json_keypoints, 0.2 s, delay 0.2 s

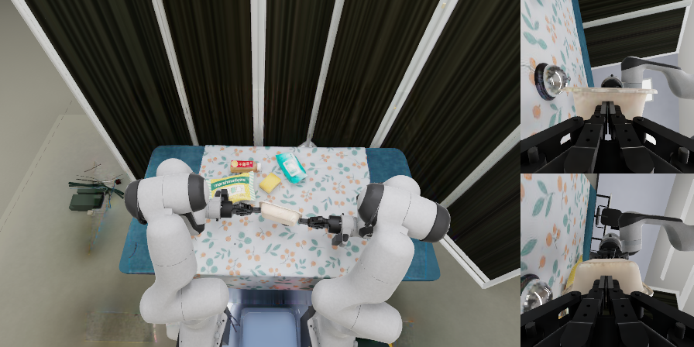R 371 -137 130, 7 100 -2, -15 4 99, 1. L 412 63 132, 3 -100 -1, -16 -2 99, 1. Camera -155 23 1248, 56 3 -83, 5 -100 0
{"right": {"points": [361.8, -256.4, 132.9, 372.4, -137.1, 119.4, 369.1, -136.4, 140.5]}, "left": {"points": [408.5, 183.1, 134.2, 410.7, 62.9, 143.0, 414.1, 63.3, 122.0]}}

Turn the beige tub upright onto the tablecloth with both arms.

{"right": {"points": [366.3, -211.3, 143.8, 373.4, -92.4, 126.1, 363.6, -90.9, 143.5]}, "left": {"points": [416.6, 219.0, 135.7, 392.3, 101.3, 143.9, 402.2, 99.8, 126.6]}}
